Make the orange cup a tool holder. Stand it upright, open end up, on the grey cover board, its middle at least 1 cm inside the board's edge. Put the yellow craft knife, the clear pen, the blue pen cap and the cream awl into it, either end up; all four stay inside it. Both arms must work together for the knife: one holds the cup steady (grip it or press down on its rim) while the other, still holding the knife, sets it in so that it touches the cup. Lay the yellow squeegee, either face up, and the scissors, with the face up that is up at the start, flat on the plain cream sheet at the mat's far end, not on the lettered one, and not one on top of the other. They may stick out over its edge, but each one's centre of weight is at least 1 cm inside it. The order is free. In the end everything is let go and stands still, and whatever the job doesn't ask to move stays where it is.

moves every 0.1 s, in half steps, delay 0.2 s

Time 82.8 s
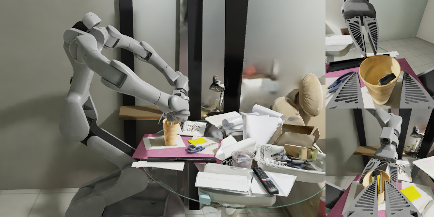C520 R514674689493553584600501507018e448596584 L510691695476550417404500527118e475598806

R517454432 L519446546
R515464452 L524434558
R513470466e489500495 L525426566
R508478483 L527432566
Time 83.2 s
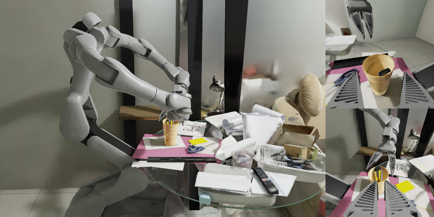C520 R515667675493553584600502507018e444593581 L511685704476550417404499527119e473594810

R499498492 L525442564
R500502496 L521456548
L518468534
L510480515
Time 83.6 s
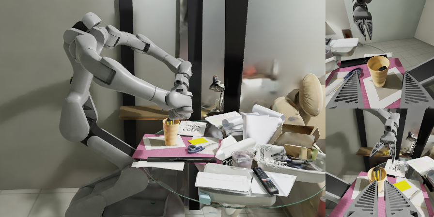C520 R517664672494553585600500507018e443593581 L515674717476550417404499528119e469587815

L506488503
L504492498
L504492498
L504492498
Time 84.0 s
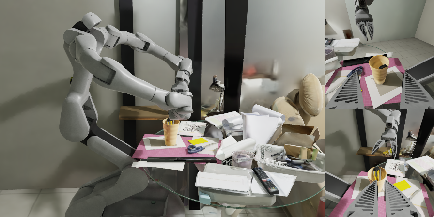C520 R517664671494553585600501507018e443593581 L516671720476550417404499527119e469586815

L502494498
L502496498
hold
hold
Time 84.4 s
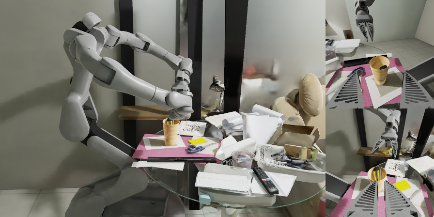C520 R517664671494553585600501507018e443593581 L517671720476550417404500527119e469586815

hold
hold
hold
hold
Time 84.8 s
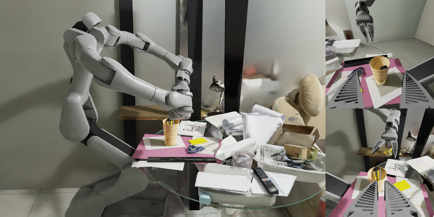C520 R517664671494553585600501507018e443593581 L517670720476550417404500527119e469586815

hold
hold
hold
hold
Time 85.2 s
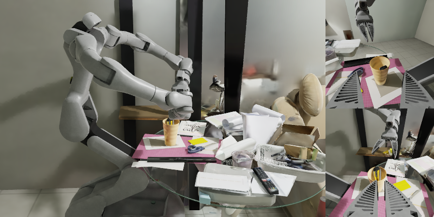C520 R517664671494553585600501507018e443593581 L517670720476550417404500527119e469586815

hold
hold
hold
hold
